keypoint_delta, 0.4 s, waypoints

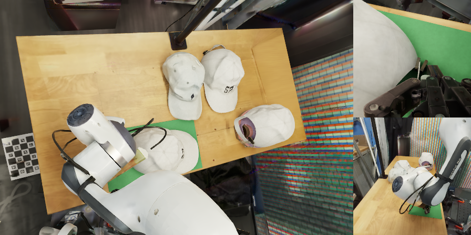R 150 866 -58, 45 80 -40, -83 20 -53, 0. Camera 886, 37 92 13, 93 -38 0

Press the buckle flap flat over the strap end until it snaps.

R502497498501500499493502496
